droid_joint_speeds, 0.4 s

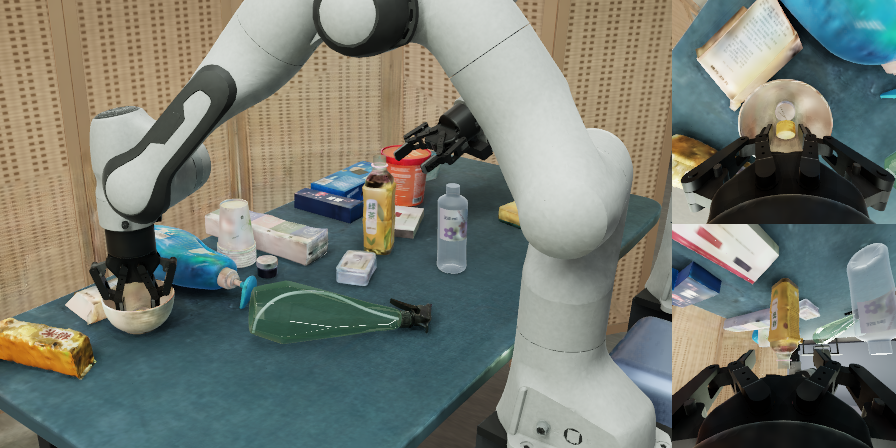R joints 8 10 -11 -138 87 118 -9, 514 -98 175, 26 85 -45, -96 28 -1, 85. L joints 18 38 4 -102 -3 140 16, 613 485 40, 0 0 -100, -62 -79 0, 40. Camera -382 1086 654, 63 -68 -38, -73 -68 0

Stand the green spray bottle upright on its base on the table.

[0.00, 0.00, 0.00, 0.00, 0.00, 0.00, 0.00, 0.00, -0.02, -0.19, 0.02, -0.05, 0.01, -0.14, -0.04, 0.53]
